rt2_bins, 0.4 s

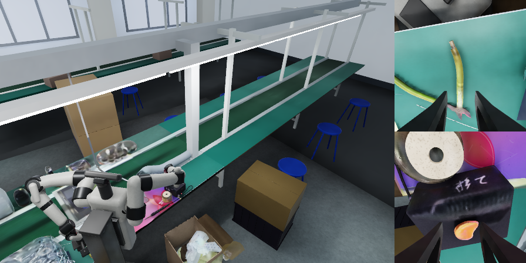R 507 -174 94, 20 -6 -98, 67 74 9, 40. L -56 223 46, 2 -5 -100, -69 72 -5, 29. Camera -748 -570 1439, 83 12 -55, 15 -99 0

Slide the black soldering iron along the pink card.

0 84 139 131 161 144 143 141 128 128 128 128 128 128 169
